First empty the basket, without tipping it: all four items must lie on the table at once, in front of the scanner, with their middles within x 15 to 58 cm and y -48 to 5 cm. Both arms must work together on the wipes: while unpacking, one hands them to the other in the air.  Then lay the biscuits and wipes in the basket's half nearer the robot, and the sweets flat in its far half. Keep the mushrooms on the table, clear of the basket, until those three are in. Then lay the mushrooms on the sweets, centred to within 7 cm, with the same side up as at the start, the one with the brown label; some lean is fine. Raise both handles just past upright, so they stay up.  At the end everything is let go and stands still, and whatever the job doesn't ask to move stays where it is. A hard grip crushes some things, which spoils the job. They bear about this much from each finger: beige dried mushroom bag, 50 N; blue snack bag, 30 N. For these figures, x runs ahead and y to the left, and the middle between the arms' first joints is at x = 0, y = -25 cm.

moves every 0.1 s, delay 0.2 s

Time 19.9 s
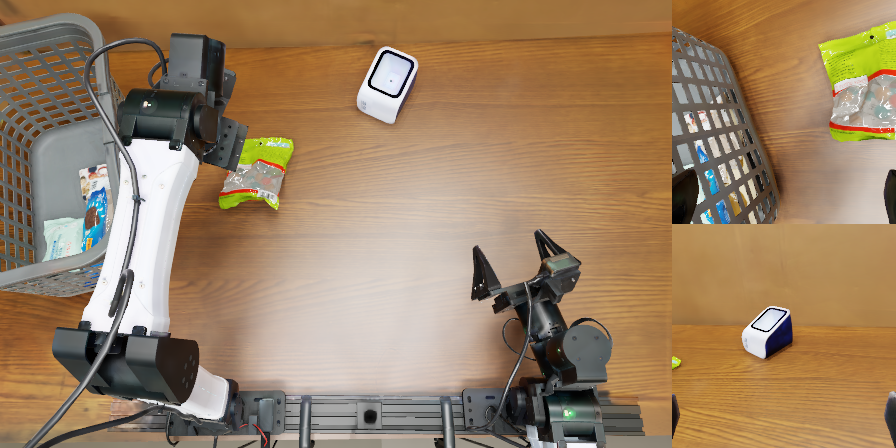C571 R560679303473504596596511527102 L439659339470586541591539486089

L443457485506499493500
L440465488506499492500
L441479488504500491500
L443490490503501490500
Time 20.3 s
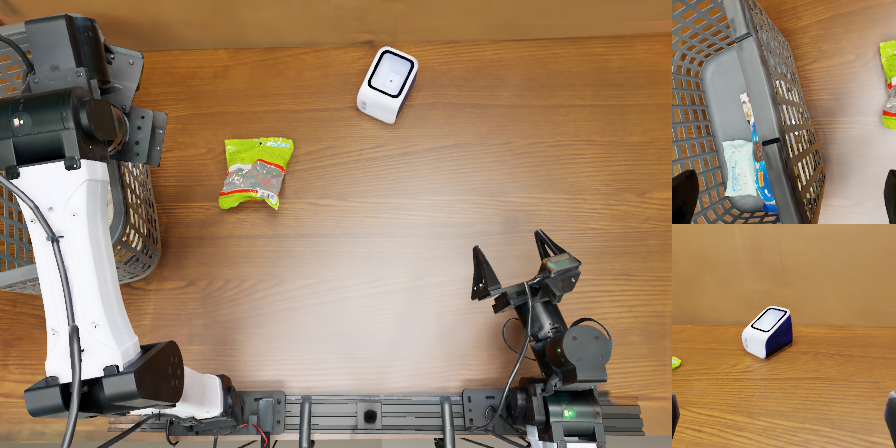C571 R560679303473504596596511527102 L417641330468583545593536499089

L452514497498503488500
L459528503497503487500
L466549512493504486495
L467563517490503485495
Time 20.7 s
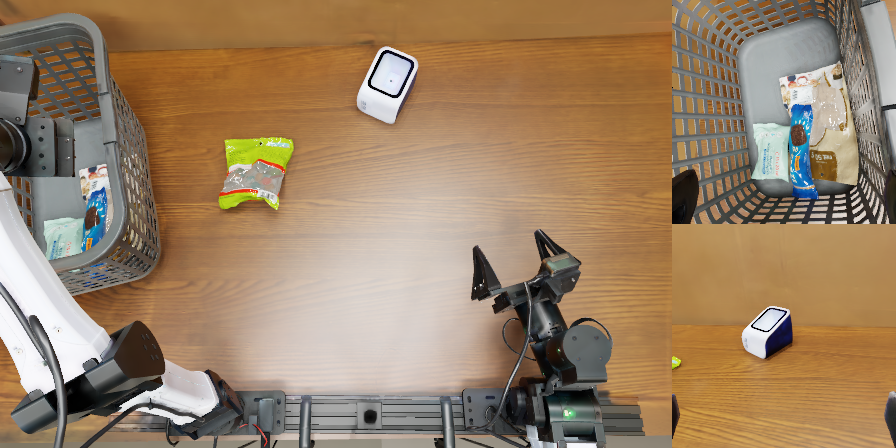C571 R560679303473504596596511527102 L396637323470584545595529509089

L472580519487503484490
L475591518484502483490
L482594512484501483490
L485592508484501484491
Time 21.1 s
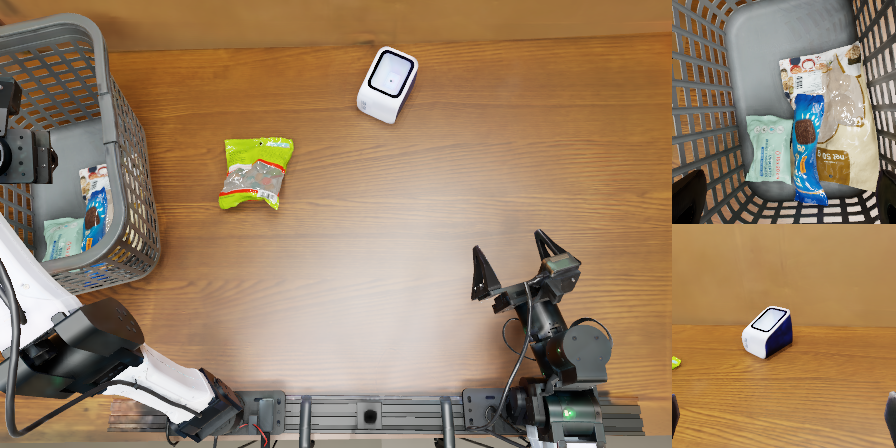C571 R560679303473504596596511527102 L384654325480591536598518509079

L490584503486501486490
L493576500488501487493
L498560498490501489495
L500547498492501491500
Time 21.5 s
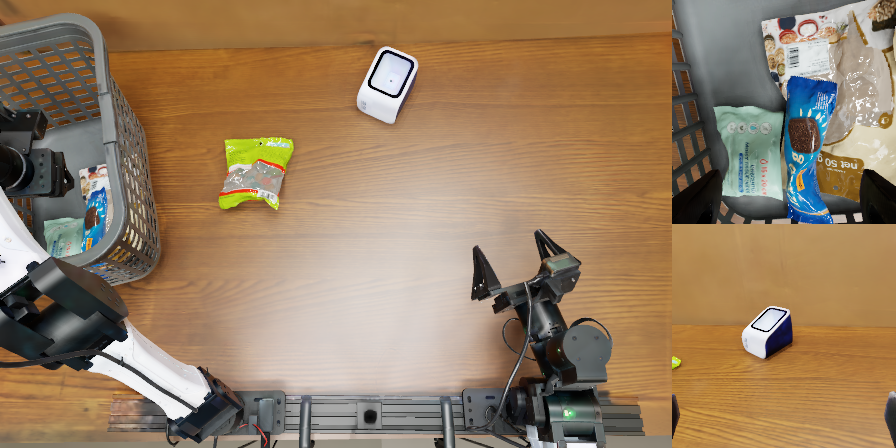C571 R560679303473504596596511527102 L378679327491597520599507509065

L501533500495502493500
L501525500497502494500
L501521500497502495500
L501520500497502495500
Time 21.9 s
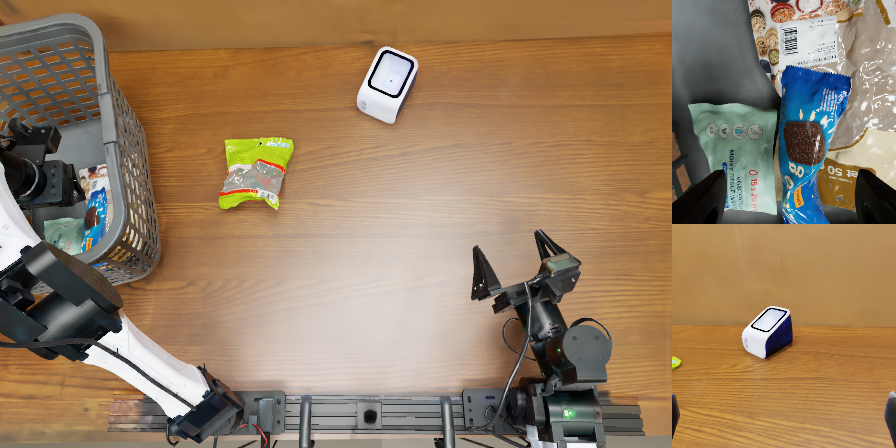C571 R560679303473504596596511527102 L377688326496599515600503509061

L502519501497502495500
L502519501497502495500
L502516501498501496500
L502509501500501497500
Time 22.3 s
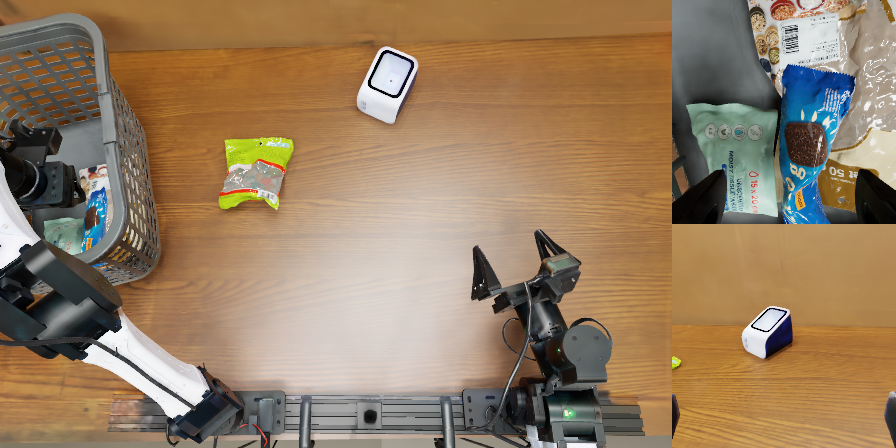C571 R560679303473504596596511527102 L377690326497599513600502509061

L502503501
hold
hold
hold
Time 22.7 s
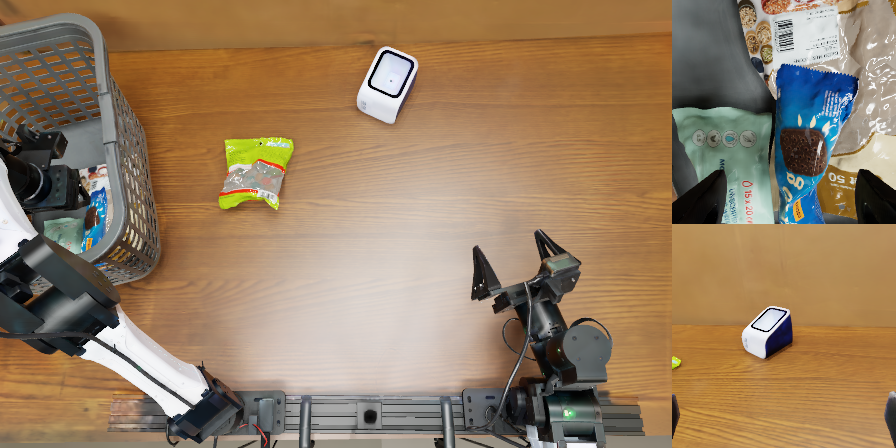C571 R560679303473504596596511527102 L378693326500599512600499508061

hold
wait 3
L504506496500503500500
L508513492500506500500
L510521491500507500500
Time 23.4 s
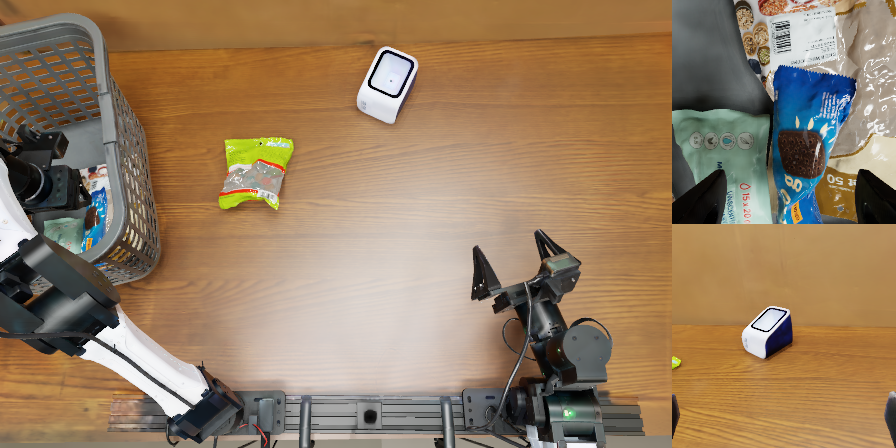C571 R560679303473504596596511527102 L378694326501599513600498507061

L507518495501506502500
L504510499503504503500
L502505500503503503500
L501500501503502503500
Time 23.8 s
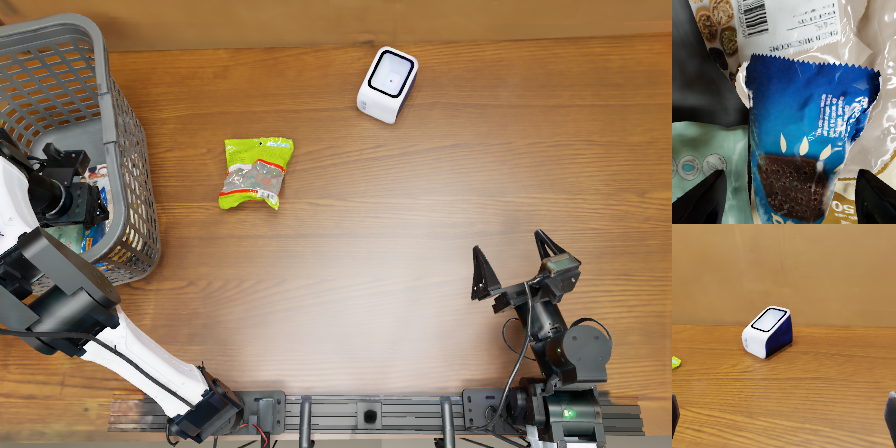C571 R560679303473504596596511527102 L380707324504599509600496502061

L500497502503501503500
L500498502502501503500
L501501502
hold
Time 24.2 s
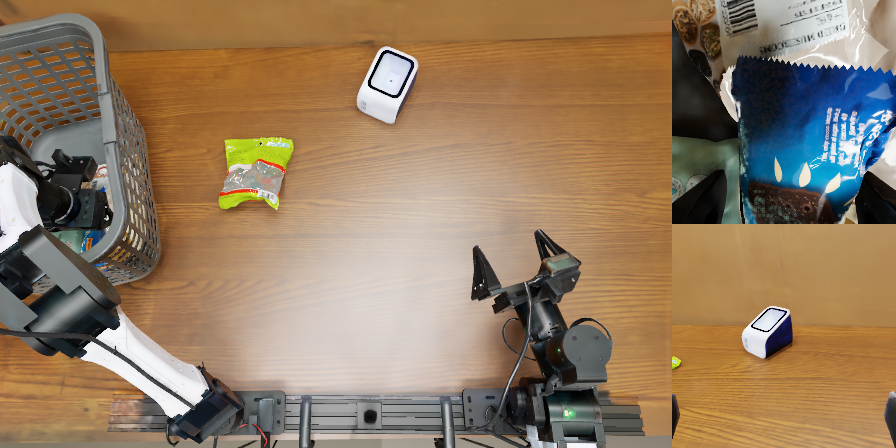C571 R560679303473504596596511527102 L381711324503599511600497501061

hold
hold
hold
L499498499500500501495
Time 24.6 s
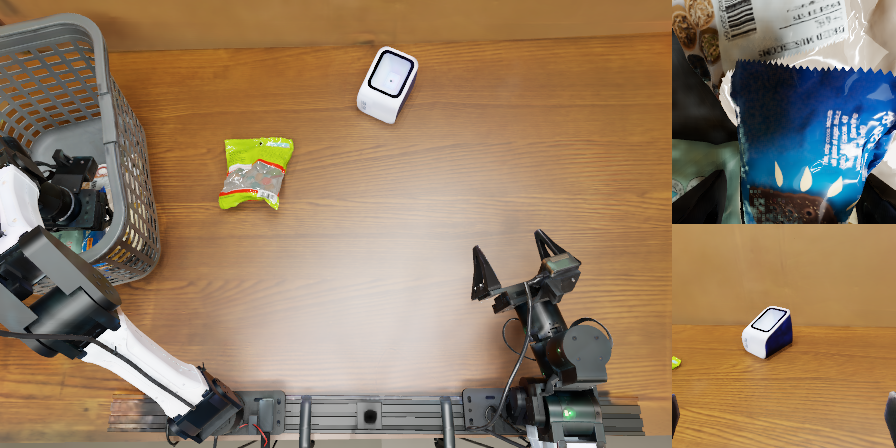C571 R560679303473504596596511527102 L381712324502599512600497501061

L499499499500500501495
L499499499500500501494
L499498499500500501494
L499498499500500501494
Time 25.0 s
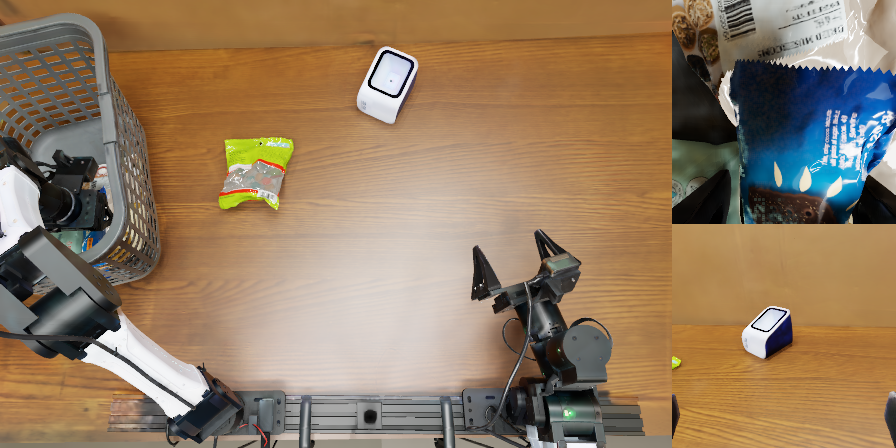C571 R560679303473504596596511527102 L381712324502599513600498501056

L499498500500500501494
L499498500500500501494
L499498500500500500494
L500498500500500500494
